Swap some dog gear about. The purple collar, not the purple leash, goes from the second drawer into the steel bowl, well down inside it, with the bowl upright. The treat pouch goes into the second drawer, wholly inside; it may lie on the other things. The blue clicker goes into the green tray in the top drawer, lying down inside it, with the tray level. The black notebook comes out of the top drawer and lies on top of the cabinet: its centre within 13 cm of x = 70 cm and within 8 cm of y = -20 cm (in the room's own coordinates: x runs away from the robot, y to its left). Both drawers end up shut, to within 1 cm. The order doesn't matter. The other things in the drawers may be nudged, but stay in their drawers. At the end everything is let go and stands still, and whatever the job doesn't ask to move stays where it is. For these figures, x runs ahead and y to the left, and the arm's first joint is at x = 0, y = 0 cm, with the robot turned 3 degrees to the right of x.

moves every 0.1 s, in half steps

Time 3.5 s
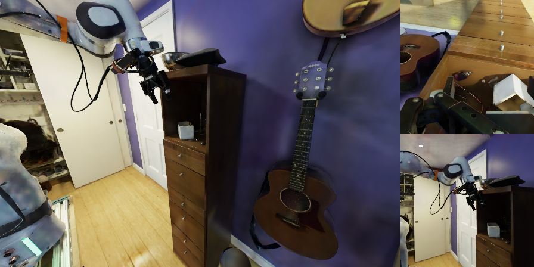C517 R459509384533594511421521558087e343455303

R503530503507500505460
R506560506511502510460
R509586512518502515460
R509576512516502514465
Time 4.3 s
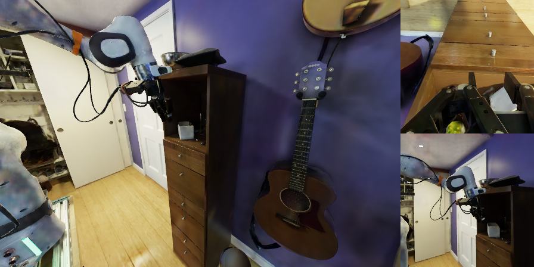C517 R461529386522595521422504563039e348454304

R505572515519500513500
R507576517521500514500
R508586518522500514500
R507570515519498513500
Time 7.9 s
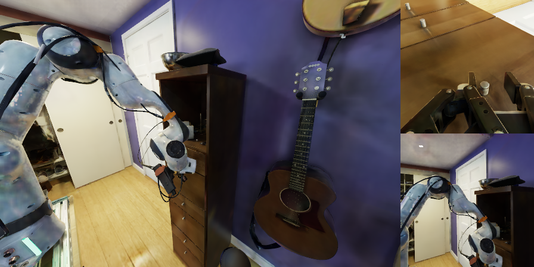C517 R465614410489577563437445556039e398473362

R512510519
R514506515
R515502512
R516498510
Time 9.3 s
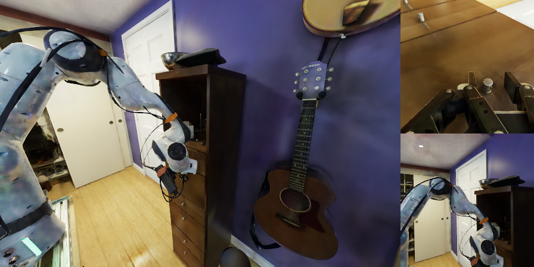C517 R467616412490576565437445554038e399474363

R498498499500500500461
R498498499500500500464
R498498499500500500474
R498498499500500500484
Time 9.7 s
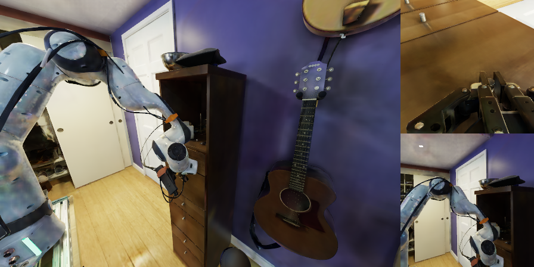C517 R467616411490576564437445555012e399474363

R497496503500498500488
R497496503500498500488
R497496503500498500488
R497496503
R497496503
R497496503
R497496503
R478496479
R458496457
R440496436
R422496417
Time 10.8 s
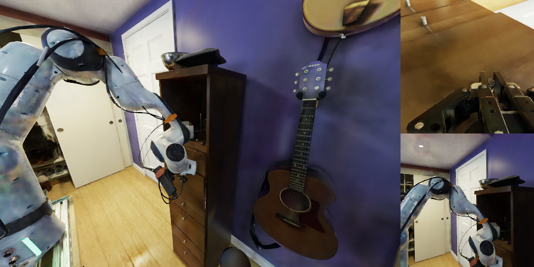C517 R465616409490576564436446554012e399473362

R411496404
R410496402
R408496401
R410496402
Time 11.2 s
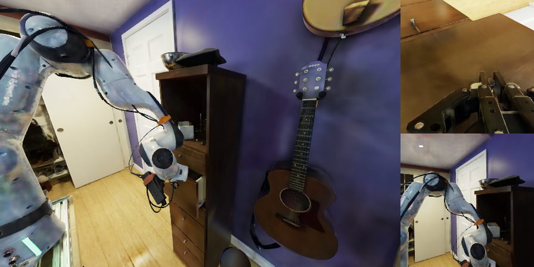C517 R455616397489576564436445553012e396468356

R413496405
R415496406
R415496406
R416496408
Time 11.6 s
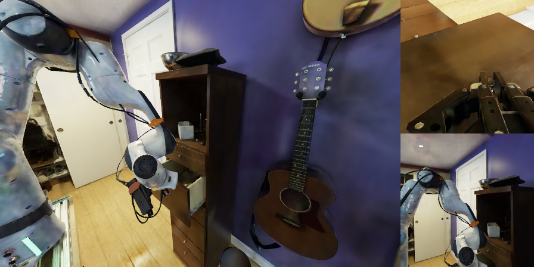C517 R446616386489575565436445553012e394464350

R432496429
R438496435
R443496441
R446496444
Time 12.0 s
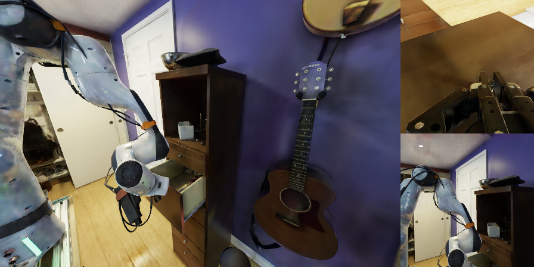C517 R440616379490575565436445553012e393462346

R449496448
R455496454
R459496460
R462496463
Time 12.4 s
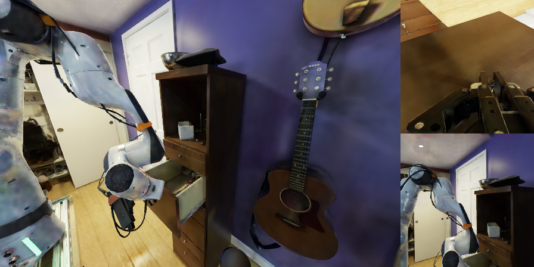C517 R436616375490575565436445553012e392461343

R463496466
R463496466
R467496469
R467496469
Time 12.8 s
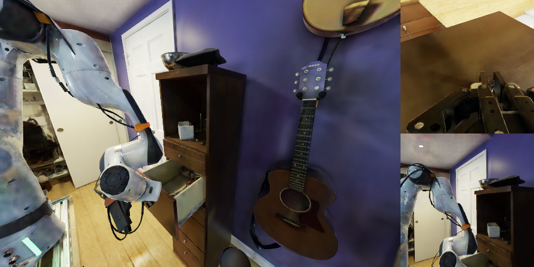C517 R435616373490575565436445553012e391460342

R465496466
R468496470
R471496475
R474496478
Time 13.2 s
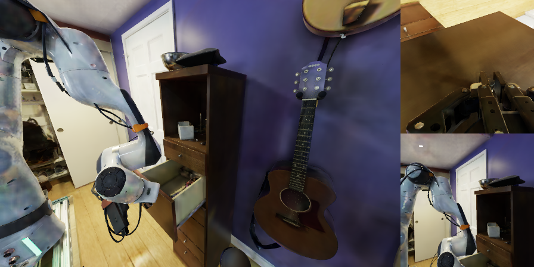C517 R433616371490575565436445553012e391460341

R477496481
R477496481
R477496481
R479496482
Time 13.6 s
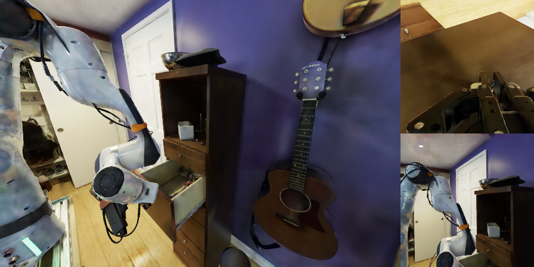C517 R432616370490576565436446554012e390459340

R483494488
R489494496
R497494503
R501494509
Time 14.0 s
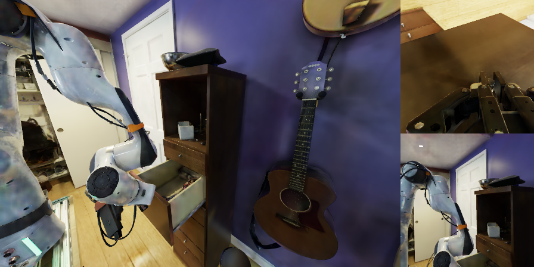C517 R430616367490577563436446555012e389458338

R502494511
R502494511
R502494511
R502494511
R502494511
R502494511
R502494511
R502494511502502501531
R502494511502502501531
R503496510502500501530
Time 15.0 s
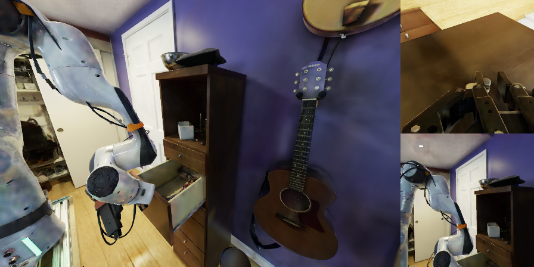C517 R429615369489576564437445554027e389458338

R508500503501500498521
R511506498499500497512
R514510490
R515512488
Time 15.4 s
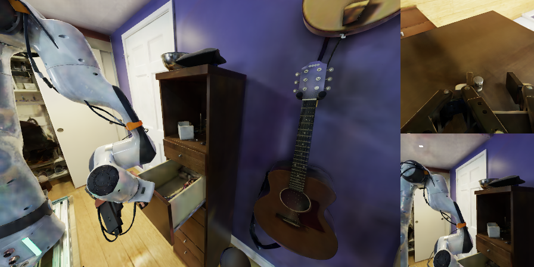C517 R429614370489575565437444553043e388457337

R515512488
R515512488
R515512488
R512512490
R510510491
R506508494
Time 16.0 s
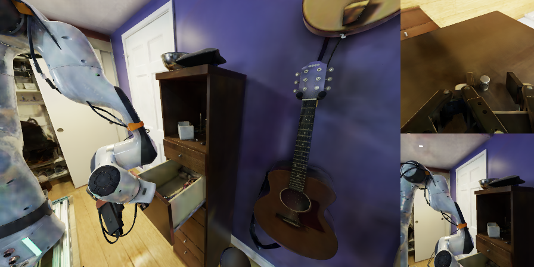C517 R430615369489576564436445554043e389458337

R509480476490494503500
R516452457483490507500
R523420447473488511500
R531392454466492511500
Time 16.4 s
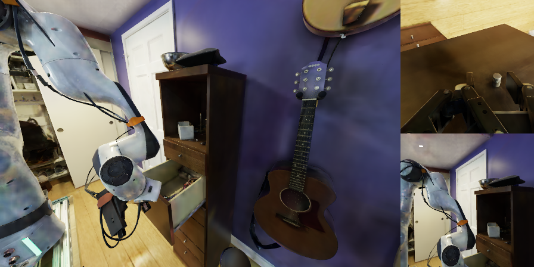C517 R434612361482583553435449557043e386456333

R534382472462500510500
R533382486461504509500
R531398503460512505500
R529418515456518503500
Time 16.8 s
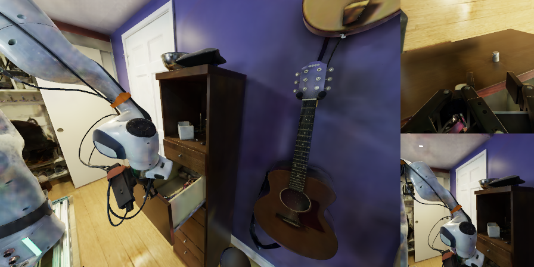C517 R442597358479592534438461568043e374452320

R519446535458526500500
R515470548458530500500
R513490558461534497500
R516502561460536492500
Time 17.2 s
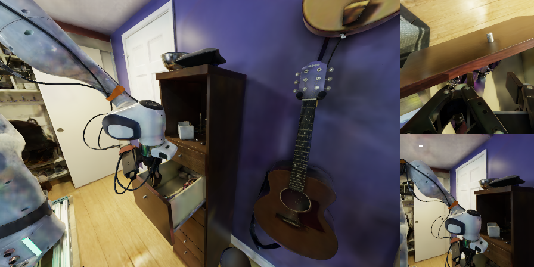C517 R446591366485597519449476583043e371452320

R518508557462536493500
R518512551467532492500
R517512542470528494500
R512512526478518496500
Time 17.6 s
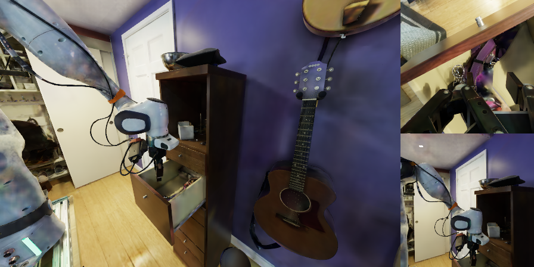C517 R449592374491599507462490592043e374452326

R510510519480514497500
R507508515482512496500
R505504515484512496500
R503504516484512496500
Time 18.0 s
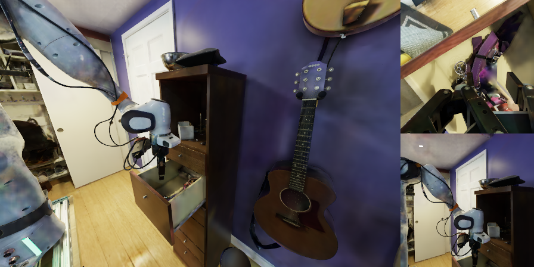C517 R451593377493600502469496595043e376453330

R501502515484510498500
R499502515484510498500
R499502515484510498500
R495502507485506501500
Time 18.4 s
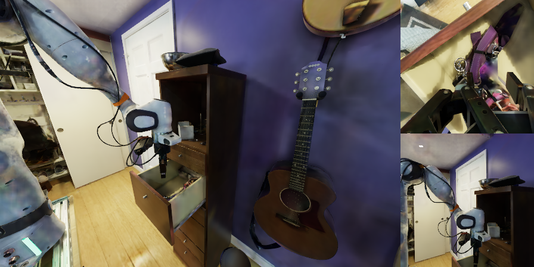C517 R452593381495600498474501597043e377454333

R493500502489504502500
R493500495490502503500
R492498493491500501500
R490498492491500501500
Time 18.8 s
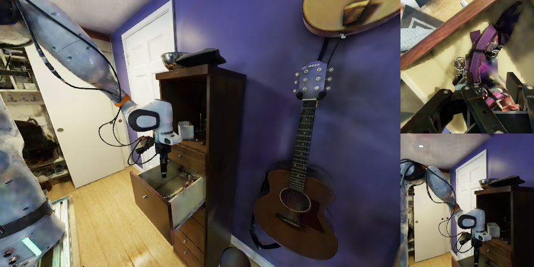C517 R453593381495600497475502597043e378454334

R488498492493500502500
R489498494493500502500
R492496497
R496496499
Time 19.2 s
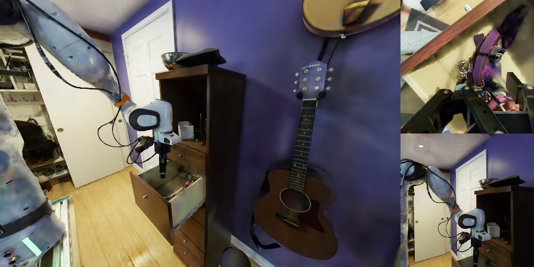C517 R452593380494600493475505597043e378454334

R497496501
hold
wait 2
R507520505496512494500
R515544512490524488500
